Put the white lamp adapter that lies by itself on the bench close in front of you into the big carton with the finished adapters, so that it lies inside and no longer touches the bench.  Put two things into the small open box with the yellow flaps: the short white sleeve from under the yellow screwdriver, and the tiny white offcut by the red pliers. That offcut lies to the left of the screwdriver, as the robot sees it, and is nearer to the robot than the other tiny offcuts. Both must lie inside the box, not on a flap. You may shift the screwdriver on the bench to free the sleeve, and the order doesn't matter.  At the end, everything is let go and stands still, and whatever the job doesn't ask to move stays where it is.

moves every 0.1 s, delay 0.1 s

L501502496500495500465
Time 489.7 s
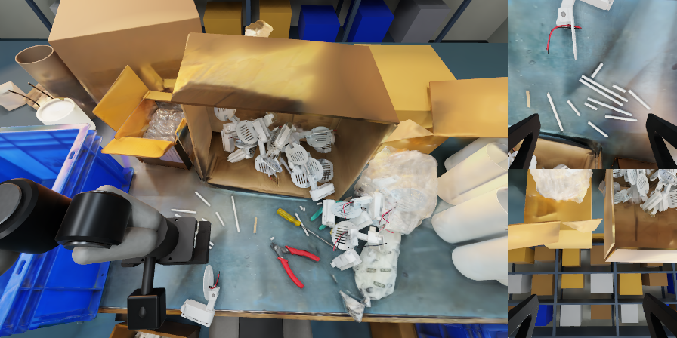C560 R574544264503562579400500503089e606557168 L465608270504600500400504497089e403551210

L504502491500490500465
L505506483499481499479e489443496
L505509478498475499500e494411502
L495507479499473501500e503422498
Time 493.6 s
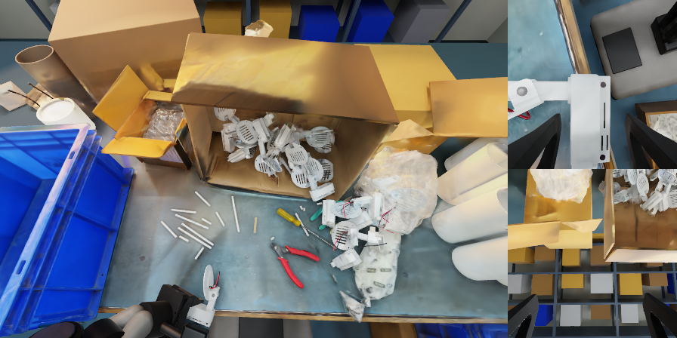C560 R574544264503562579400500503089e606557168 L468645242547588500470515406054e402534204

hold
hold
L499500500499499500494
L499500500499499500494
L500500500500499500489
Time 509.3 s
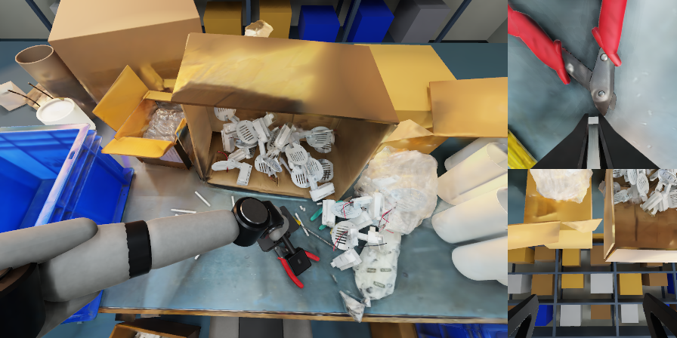C560 R574544264503562579400500503089e606557168 L513648284503600496415500448008e444549249

L499501500500499501495
L498501500500499501507
L498488500500499500500
L497476500501498499500
L490453501503493498500
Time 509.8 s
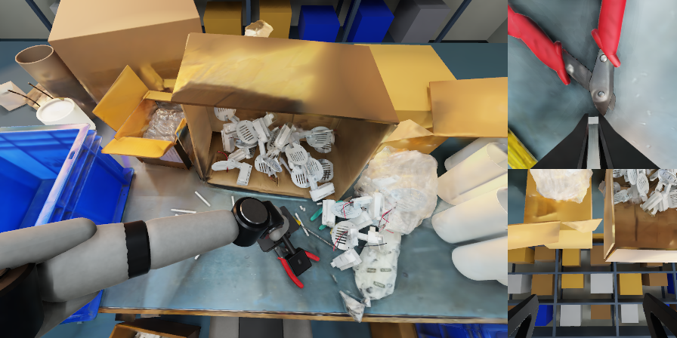C560 R574544264503562579400500503089e606557168 L513647284503600496415501447008e442547249

L480439504504489499500
L461443509506481498500
L448453513509474496500
L439466515510470494500e453476461
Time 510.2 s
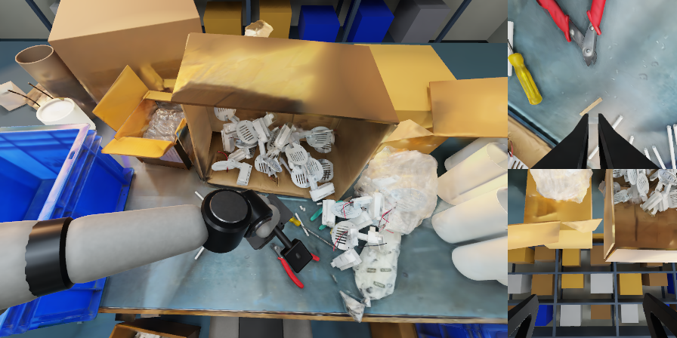C560 R574544264503562579400500503089e606557168 L504626284507600503427507432008e430535243

L439472515510470494500e459482460
L440476514510470493500
L440478509509470493500
L440476512510470493500
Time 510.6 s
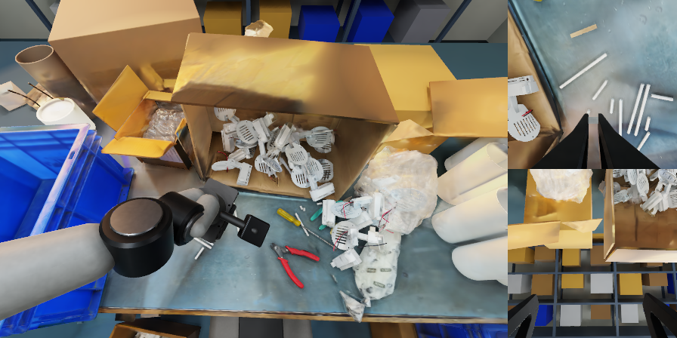C560 R574544264503562579400500503089e606557168 L480615291513597521462524411008e415527229

L440476513510470494500
L442477513509470494500
L443477514509471493500
L447477520509471493500
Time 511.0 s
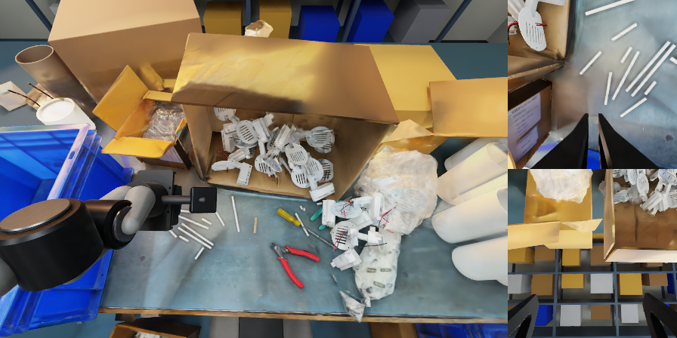C560 R574544264503562579400500503089e606557168 L457606297510592539504539408008e408520217

L449479524508470493500
L456481536508471492500
L461483544507471492500
L473486556506473491500
